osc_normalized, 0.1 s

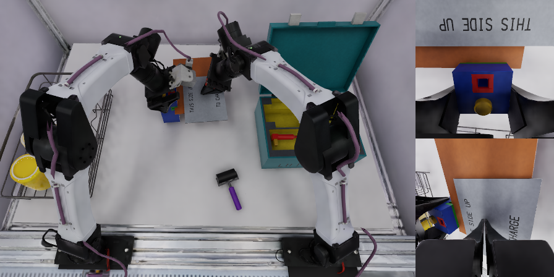R 460 15 110, 34 52 -78, 1 -83 -55, 0. L 430 137 89, 7 -44 -90, -99 -11 -2, 60. Camera -1 0 728, 43 0 -90, 1 -100 0

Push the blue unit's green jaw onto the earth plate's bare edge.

[0.002, 0.001, 0.000, 0.000, 0.000, 0.000, 1.00, 0.000, -0.001, -0.002, 0.000, 0.000, 0.000, 0.07]
